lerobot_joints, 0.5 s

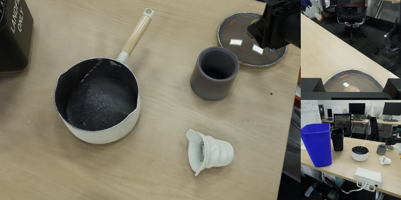R joints -34 149 109 17 -20 -6, 591 -328 51, 91 -20 -36, -22 -97 -3, 34. Camera 403 153 559, 35 -29 -89, -63 -77 1
{"j1.pos": -33.5, "j2.pos": 148.8, "j3.pos": 109.4, "j4.pos": 16.9, "j5.pos": -19.7, "j6.pos": -6.2, "grip.pos": 45}

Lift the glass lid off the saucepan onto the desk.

{"j1.pos": -34.5, "j2.pos": 145.9, "j3.pos": 103.7, "j4.pos": 21.9, "j5.pos": -21.7, "j6.pos": -7.6, "grip.pos": 39}
